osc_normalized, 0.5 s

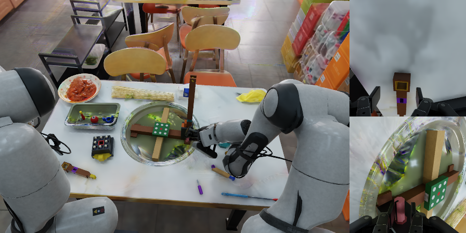R 503 -16 31, 32 62 -72, 5 75 66, 29. L 316 550 64, -13 -38 -91, 97 -26 -4, 62. Camera -120 -2 952, 63 5 -78, 8 -100 0

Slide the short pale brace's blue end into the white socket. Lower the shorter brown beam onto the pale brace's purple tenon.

[-0.085, -0.160, 0.186, -0.002, 0.008, -0.022, 0.36, 0.000, -0.017, 0.007, 0.098, -0.037, -0.008, -0.40]
